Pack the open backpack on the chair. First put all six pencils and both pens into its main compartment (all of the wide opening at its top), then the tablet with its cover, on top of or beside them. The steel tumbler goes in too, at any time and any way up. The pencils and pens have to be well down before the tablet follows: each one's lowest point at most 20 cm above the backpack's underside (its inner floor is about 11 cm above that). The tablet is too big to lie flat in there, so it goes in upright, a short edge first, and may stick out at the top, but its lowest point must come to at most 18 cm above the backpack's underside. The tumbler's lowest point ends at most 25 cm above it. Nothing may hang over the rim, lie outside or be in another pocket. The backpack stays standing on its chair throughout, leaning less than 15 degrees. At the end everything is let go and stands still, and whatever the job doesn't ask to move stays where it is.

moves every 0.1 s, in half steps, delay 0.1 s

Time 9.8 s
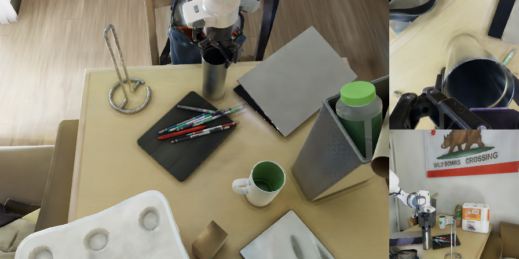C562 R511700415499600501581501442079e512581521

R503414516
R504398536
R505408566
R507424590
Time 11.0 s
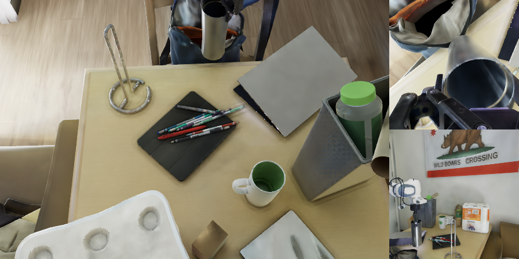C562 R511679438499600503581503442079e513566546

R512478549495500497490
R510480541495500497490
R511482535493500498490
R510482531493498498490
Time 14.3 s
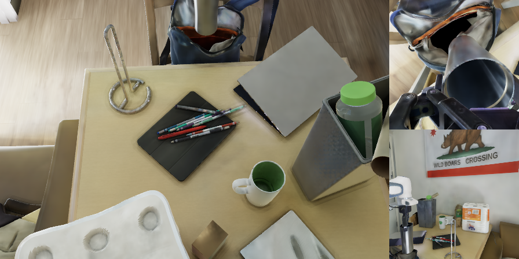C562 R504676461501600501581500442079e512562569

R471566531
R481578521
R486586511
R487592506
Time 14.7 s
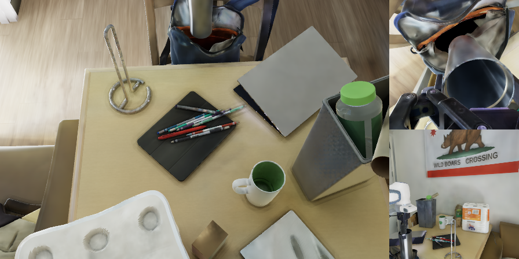C562 R501685466501600500581499442079e512562568

R487600503
R486604501
R486602501
R486602501
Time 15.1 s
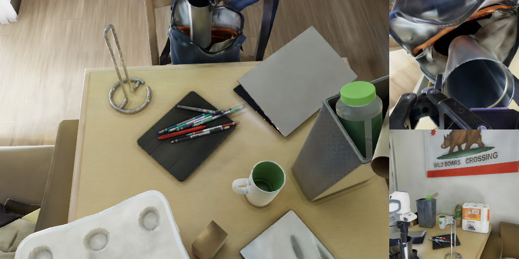C562 R501699466501600500581499442079e511563560

R487602500
R488600502
R488602502
R490604500
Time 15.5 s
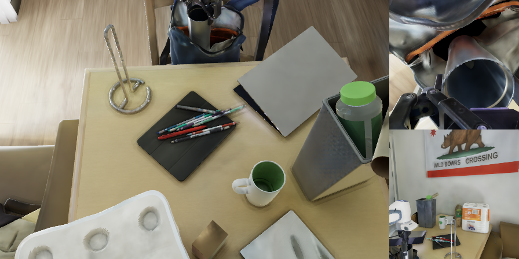C562 R501714466500600500581500442079e510566548

R490602500
R489602499
R488598495
R488574492
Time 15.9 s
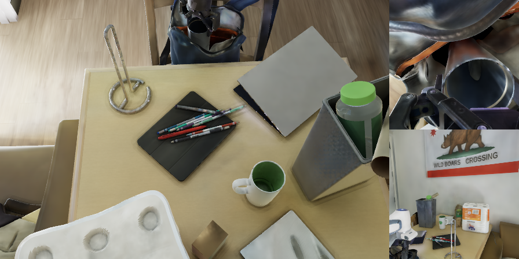C562 R500728467500600500581500442079e509572536

R487566487
R489558486
R489554486
R492540491
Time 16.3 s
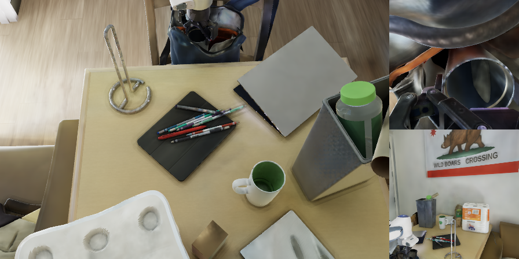C562 R499737466500600500581500442079e508577527

R494536492
R495532494
R495528494
R495528494
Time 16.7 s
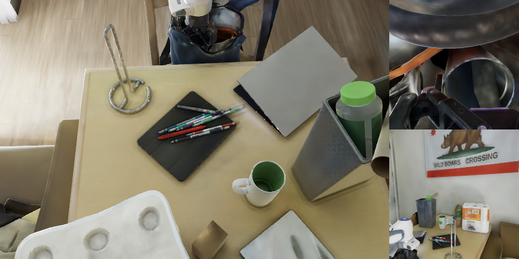C562 R498742466500600500581500442079e508581522

R496526495
R496526495
R497526497
R497520497
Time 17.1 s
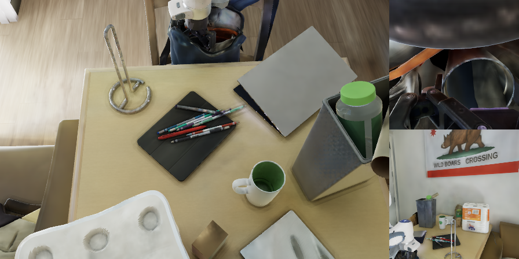C562 R498745465499600500581501442079e507583520

R499514498
R500510497
R500506497
R502504499
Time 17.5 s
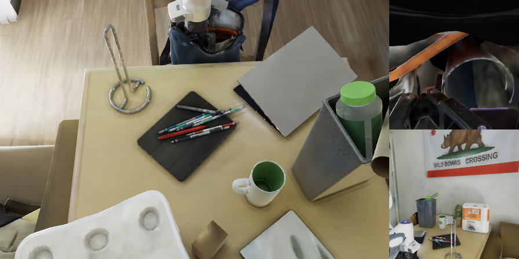C562 R498747465499600500581501442079e507584518

hold
hold
hold
hold
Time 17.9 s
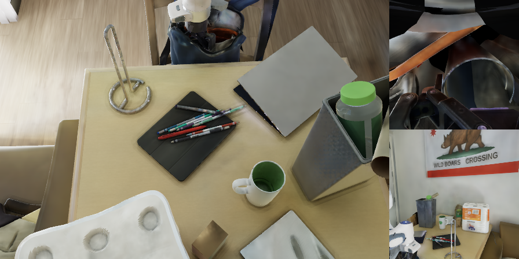C562 R498747465500600500582500442079e507585518

hold
hold
hold
R500500500500500500514
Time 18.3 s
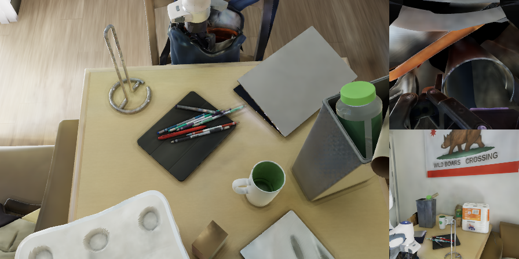C562 R498748465500600500582500442079e506585518

R500500500500500500509
R500500500500500500509
hold
hold
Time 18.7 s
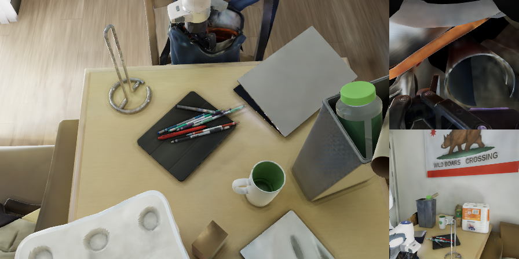C562 R498748464500600500582500442088e506585518

R498500504
R498500504
R498500504
R501500504
R501500504
R501500504
R501476504
R501450504
R504422505
R506398511
R517370517
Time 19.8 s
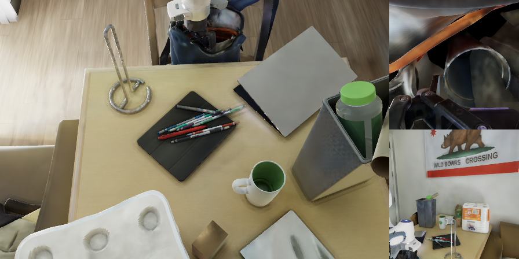C562 R497743463500600500582500442088e507582521

R528352524
R534360506501498504500
R535376486499496508500
R528418459497494513500
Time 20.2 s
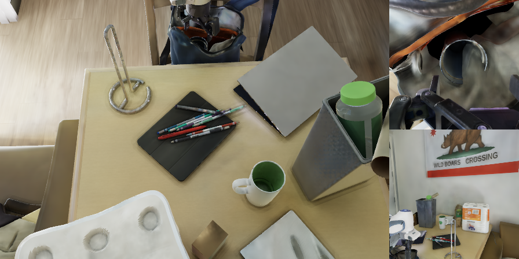C562 R499728463501600499582499443088e508573533

R516456438497494515500
R506484420496494517500
R499500408497494518500
R495510397497492518500
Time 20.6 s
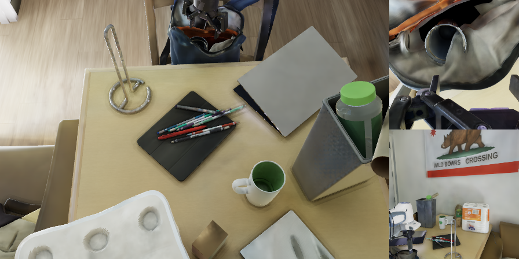C562 R504717454496600495586500448088e511570538

R496514392498492520500
R495514416500496516500
R497514414500496516495
R496512410498496517495
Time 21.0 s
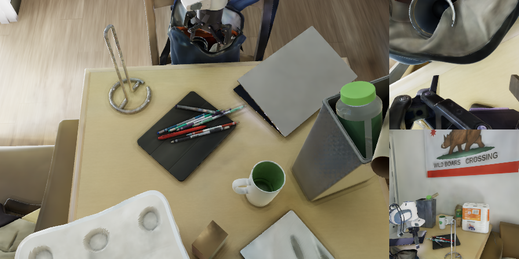C562 R505717441492599492588504453087e513574531

R495510397497494521500
R495508419497496518500
R497510414497496518500
R496510410497496518500
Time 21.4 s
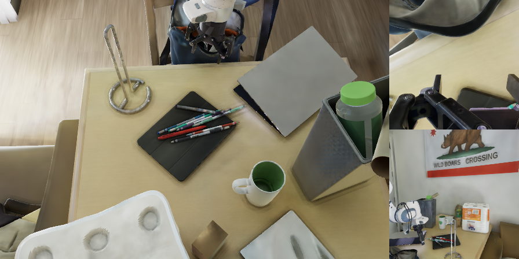C562 R505718429487599489590507457083e514579524

R495510397497494521500
R495508416497496518500
R495510413497496518500
R495510406495494519500
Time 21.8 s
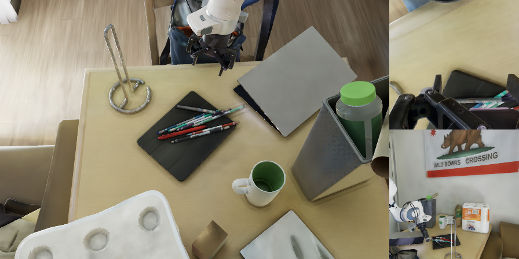C562 R506718419484598486592510461083e516583519

R494508396494494521500
R494508414495496519500
R496508410495496519500
R496508404495494522500
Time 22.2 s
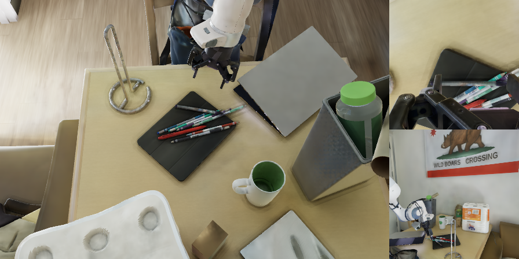C562 R506719407480596483593513465083e518590513

R497506393494492524500
R497506412495494519500
R497508409495492519495
R496508402494492521495
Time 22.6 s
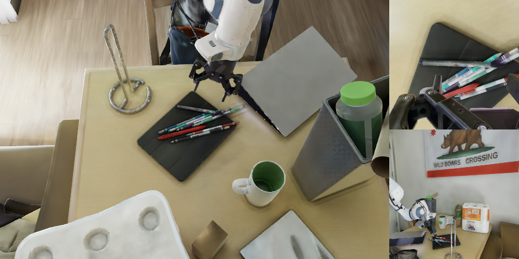C562 R507720395475595479593517468082e520597508

R496506392494488524500
R497506412494490521500
R500506406495490522500
R500506406495490522500
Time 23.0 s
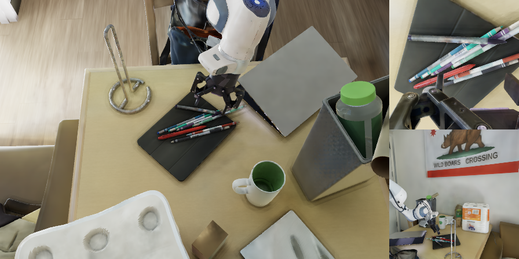C562 R507721384472593476593521471078e521605503

R501504403495488522500
R500504409494488521500
R499504430495492519500
R498512444495492519500
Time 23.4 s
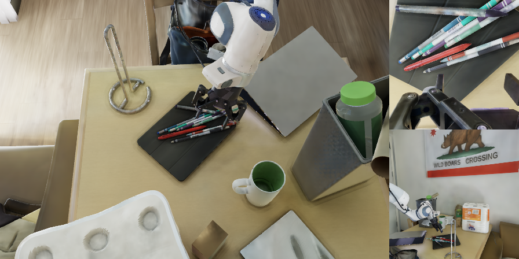C562 R507721373469591473594524474078e522614499

R500518456495492519500
R499520462496492517500
R502518467496494517500
R501514470496494517500
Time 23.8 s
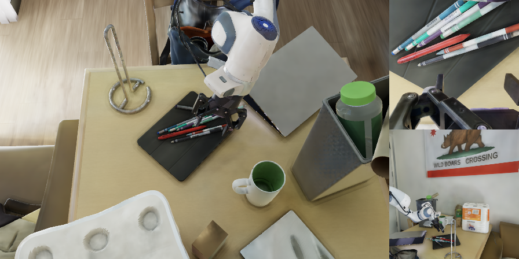C562 R507724369467590471593527476078e522620497

R501512470496494517500
R503510472496494517500
R504510473494494515500
R504508476496494514500
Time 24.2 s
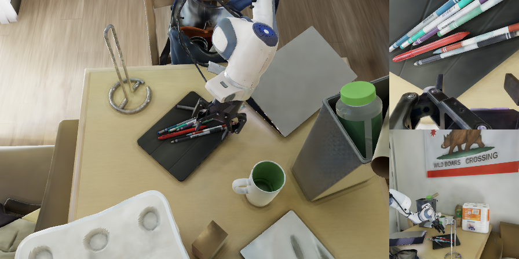C562 R506727367466589470593528477078e522624496

R503502479496496514500
R505498481497496513500
R504494483497496513500
R504494486497496513500
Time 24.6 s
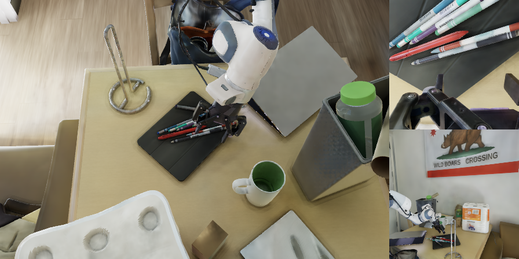C562 R506729366465588469593529478078e522627495

R503494487497496513500
R504496492498498510500
R503498495498500507500
hold
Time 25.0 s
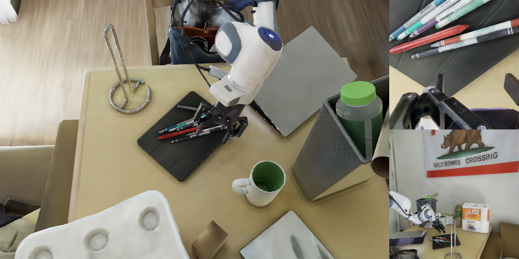C562 R507728364462587468592533480078e524628495

hold
hold
hold
hold
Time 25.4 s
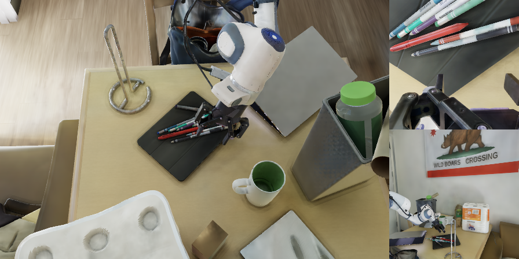C562 R507728364461586467592534480078e524629495

hold
hold
R498516501
R497528500500500497500
R496536498
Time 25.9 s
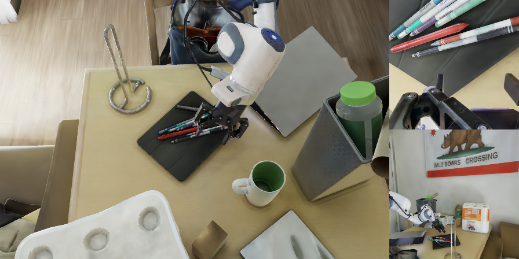C562 R507728364460586467592534479078e524629495

R496532495
R498528491
R500522490
R500518490
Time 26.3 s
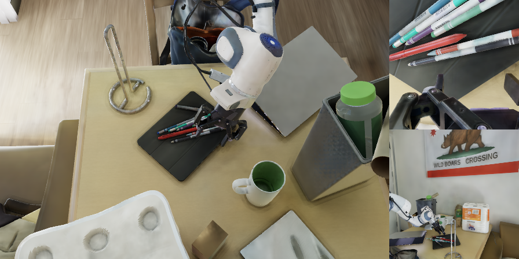C562 R506732365460586468591535479078e524632495

R500516490
R500516490
R501514492
R501514492
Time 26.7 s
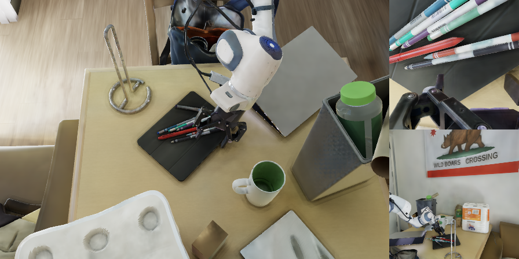C562 R506735365460586468591535479078e524634494

R501512492
R501512492
R498510491
R499508493
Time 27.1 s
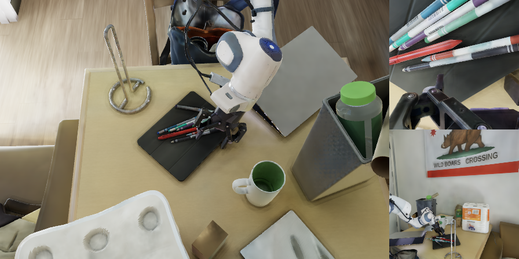C562 R506736365460586468591535479078e524635494

R499508493
R499508493
R499508493
R501508494
R502508496
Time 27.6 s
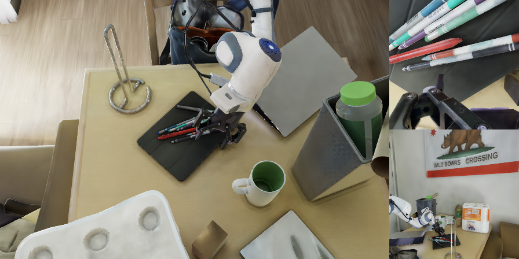C562 R506736364460586468591535479078e524636494

R502508499
R503508500
R504508502
R505508503
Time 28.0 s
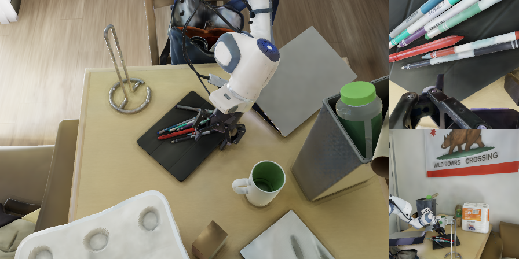C562 R506736363461586467592534478078e523636494

R505508503
R505508503
R505496503
R505486503
R505490503
R505494503
R505494503
R505494503
R505494503
R505494503
R504494505
R504494505
R501494504
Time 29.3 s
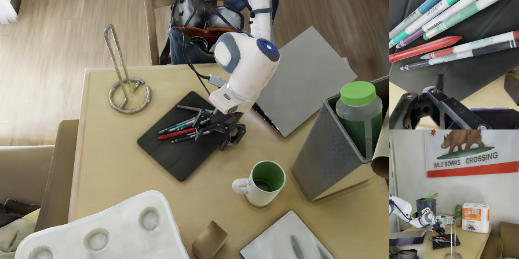C562 R506736363461586467592533478078e523636494

R501494504
R500494503
R498494504
R498494504
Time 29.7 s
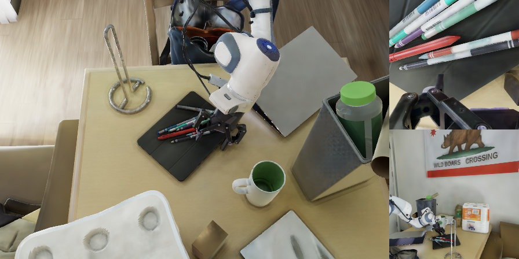C562 R507736363462586467592533479078e523636494

R498494504
R497494503
R497494503
R498494501
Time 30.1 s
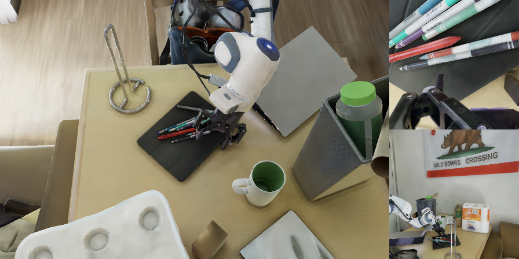C562 R506736364462586467592533479078e523635494

R498496501
hold
hold
hold
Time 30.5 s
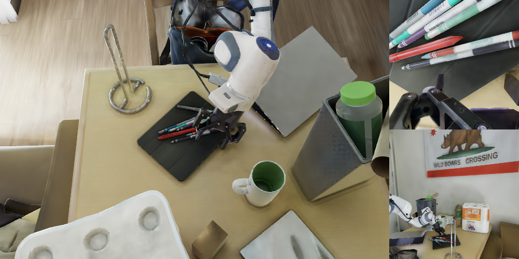C562 R506735364462586467592533479078e523635494

hold
R497502503
R494502505
R491502508502500499500
R490502510502498499500
R490500513504496499500
